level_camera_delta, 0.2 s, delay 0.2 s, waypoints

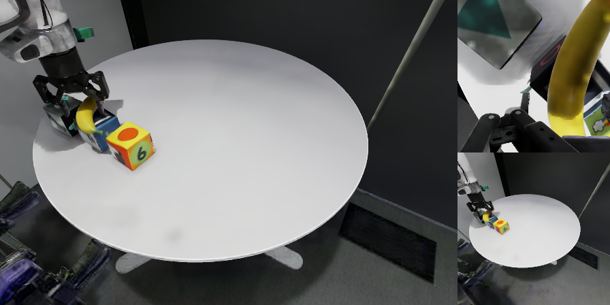R -346 415 520, 0 100 0, 98 0 19, 73. Camera 517, 2 73 69, 100 -3 0

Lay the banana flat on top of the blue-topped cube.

R500480500500501500511
